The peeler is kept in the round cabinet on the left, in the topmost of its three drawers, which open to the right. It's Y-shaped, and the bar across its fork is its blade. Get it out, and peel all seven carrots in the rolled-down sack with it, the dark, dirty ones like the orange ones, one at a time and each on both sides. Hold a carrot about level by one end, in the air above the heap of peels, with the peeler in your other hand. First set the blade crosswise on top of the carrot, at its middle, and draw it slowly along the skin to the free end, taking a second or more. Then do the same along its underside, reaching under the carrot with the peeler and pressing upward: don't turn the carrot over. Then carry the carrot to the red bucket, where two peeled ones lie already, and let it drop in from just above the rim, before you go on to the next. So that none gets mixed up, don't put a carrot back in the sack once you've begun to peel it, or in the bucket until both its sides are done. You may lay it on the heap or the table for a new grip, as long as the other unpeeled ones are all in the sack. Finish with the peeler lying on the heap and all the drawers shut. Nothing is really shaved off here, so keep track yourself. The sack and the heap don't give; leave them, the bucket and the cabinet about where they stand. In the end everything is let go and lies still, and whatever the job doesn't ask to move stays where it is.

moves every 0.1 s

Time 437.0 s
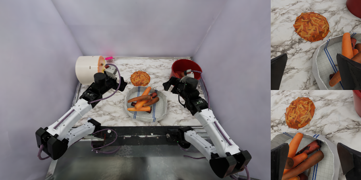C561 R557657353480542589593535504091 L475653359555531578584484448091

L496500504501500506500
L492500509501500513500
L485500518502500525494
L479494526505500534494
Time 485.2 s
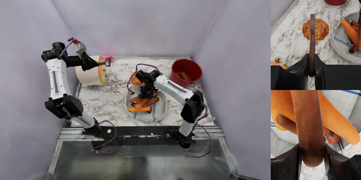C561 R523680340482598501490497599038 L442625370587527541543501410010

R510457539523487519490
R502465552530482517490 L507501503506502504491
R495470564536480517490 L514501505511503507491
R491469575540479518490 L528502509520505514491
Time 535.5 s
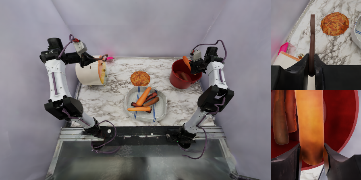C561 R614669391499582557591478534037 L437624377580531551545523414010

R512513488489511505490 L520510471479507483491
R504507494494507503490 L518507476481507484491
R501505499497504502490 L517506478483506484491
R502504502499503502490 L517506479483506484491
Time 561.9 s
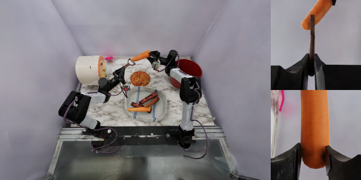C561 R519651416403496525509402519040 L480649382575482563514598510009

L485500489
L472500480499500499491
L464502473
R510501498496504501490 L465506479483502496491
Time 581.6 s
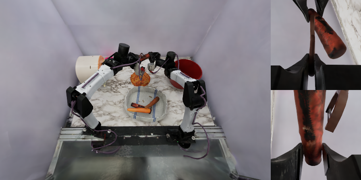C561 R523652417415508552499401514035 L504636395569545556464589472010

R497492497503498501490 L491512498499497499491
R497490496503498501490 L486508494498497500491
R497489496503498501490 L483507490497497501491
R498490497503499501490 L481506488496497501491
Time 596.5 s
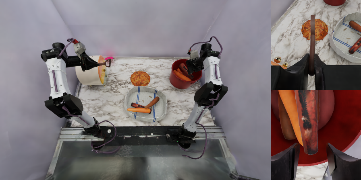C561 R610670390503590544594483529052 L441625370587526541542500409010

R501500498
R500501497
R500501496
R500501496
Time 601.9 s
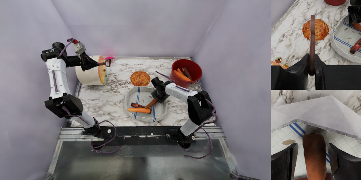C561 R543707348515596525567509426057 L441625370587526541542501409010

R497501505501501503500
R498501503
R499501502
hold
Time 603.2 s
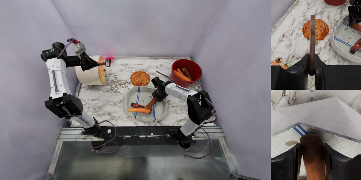C561 R543708349513596526566511426041 L441625370587526541542501409010

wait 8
R499491499
R498482499
R495465498
R493448498
R491436504505501502490
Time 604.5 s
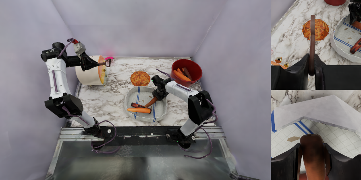C561 R543704349514596523566508425041 L441625370587526541542501409010

R490431505507501503490
R491435514514504505490
R491439525519507507490
R492444539527510509490 L507500503505501504491
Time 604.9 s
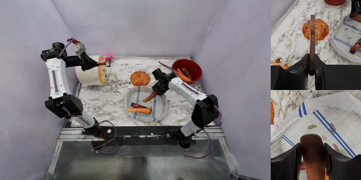C561 R539686355510594534562521425041 L441625370587527541542501409010

R491444552534512511490 L515501505510502508491
R489441565541514514490 L528501509520504515491
R488437573545515516490 L540497513530507520491
R488438577546515518490 L544494519537507523491
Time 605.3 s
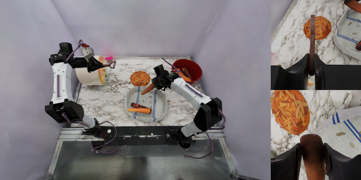C561 R536675369505581558551548429041 L451629370586532539534518408010

R489440578545514519490 L543493526541506524491
R489440582544513521490 L540495532542504525491
R489440585544513523490 L539495535543504525491
R487444586543511524490 L538493536544504526491
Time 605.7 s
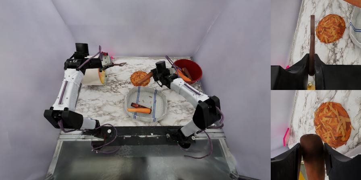C561 R532666389500558581534576445041 L466631374583539540515553416010

R487446585543510524490 L538491535546504525491
R488443580542509524490 L538489533547504525491
R488435576543509525490 L539489533547504525491
R491429561539507522490 L537485532546504524491
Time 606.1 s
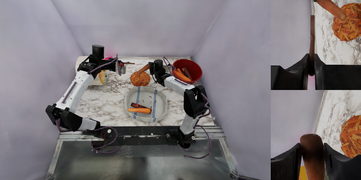C561 R528667410499538593518591463041 L480633378577544546491579440010

R493424547535506520490 L536484532545504522491
R498428527528505515490 L527488531536502518491
R500436517522504512490 L520491528528500514491
R501447510518503509490 L510489523520498508491
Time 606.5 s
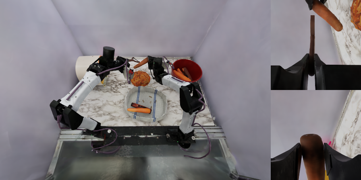C561 R527659418499523597508597477041 L488634383572545553472589463010

R501456508515503507490 L505486517515498503491
R501459507513502507490 L504485513512499500491
R501461507512502506490 L504487510509499499491
R501465506511502506490 L504489509508499499491
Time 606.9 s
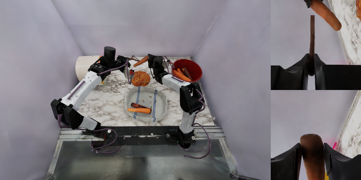C561 R527654419499518598505598482041 L488633385570544556469590469010

R501472504509501504490 L504489509507499499491
R501483502506501503490 L504490507506499499491
R501492500503500501490 L504493505504500499491
R501496500 L503496503
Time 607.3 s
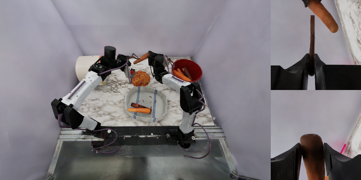C561 R527649420500511599501599489041 L489631387570540559470592473010

L502498502
hold
hold
hold
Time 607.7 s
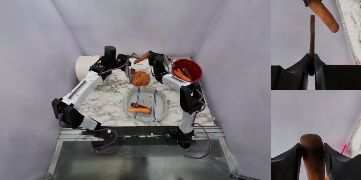C561 R527649420500511599501599489041 L489630387570540559470592474010

hold
R499500499
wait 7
L514504510
L528509521
L536514529
L535514531
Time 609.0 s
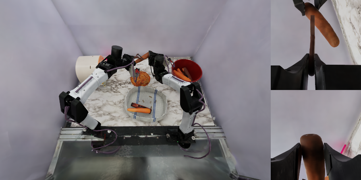C561 R528650420501512599502599488041 L498636392571543556467590472010

L520511522503497498491
R498496499 L508509513503497497491
R497494499 L500514506502497497491
R498494499502500502490 L498522504500497498491
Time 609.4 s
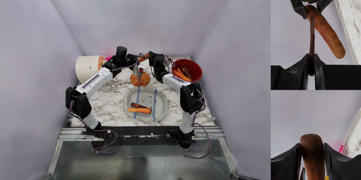C561 R528651420501514599504599486041 L502639397571539558469592476010

R499494499502500502490 L496523501499497498491
R499493499503500502490 L493524498497497500491
R498492499503500502490 L489523494496497501491
R498492499503500502490 L484522490494497502491
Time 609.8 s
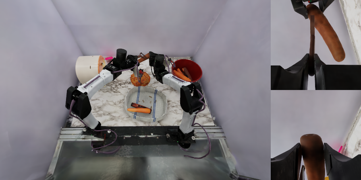C561 R529651420502514599504599486041 L503640397572535560471594480009

R498492499503500502490 L480521486494497502491
R498493499503500502490 L477521484493498503491
R500493500503500502490 L477522482492498503491
R502495500 L477522483492499503491
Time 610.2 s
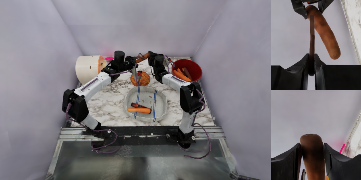C561 R527649420499512599502599488041 L500639394572533561472594482009

R503498500 L476525483491499503491
R504501500 L475526484490499503491
R504503500 L475527484490498504491
R504503500 L475526483490498504491
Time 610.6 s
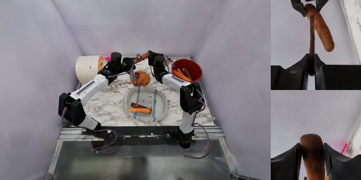C561 R527648420499510599501599490041 L496639390573532561473595483010

R503504500 L475526483490498504491
R502503500 L474525483490498504491
R502503500 L474523483490498503491
R501503500 L474522483491498503491
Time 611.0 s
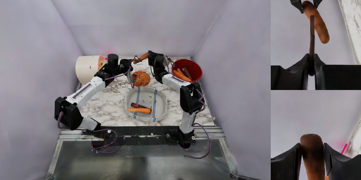C561 R527648420499510599501599490041 L493639387572533561472594482010

R501503500 L474519483491499503491
R501503500 L475516482491499503491
R501503500 L473514480491499503491
R500503500 L470513477492499503491
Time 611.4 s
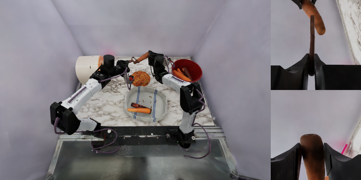C561 R527648420500510599501599490041 L487638383572534561472594480009

R500503499 L468516473495499500491
R500503500 L467518470499500496491
R500504499497500501490 L473529473505500489491
R499506500496500502490 L481530480511501482491
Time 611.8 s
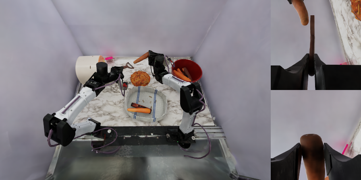C561 R527648420500510600500600490041 L478646374572533561475594478009

R499508500495500503490 L492527491518501476491
R499511500493500503490 L500519500522501472491
R499511500493500503490 L512505513524501472491
R499510500493499504490 L522495523524500474491
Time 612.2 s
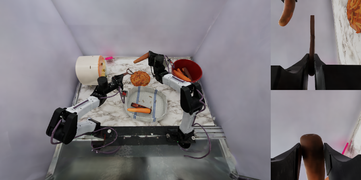C561 R527650419500514599496599486041 L478662374576516564491599487009

R498506501495499503490 L534488532523500477491
R498504501496499502490 L541486536520500480491
R498502501497499500490 L544481539519498481491
R498500502 L541467544520497481491
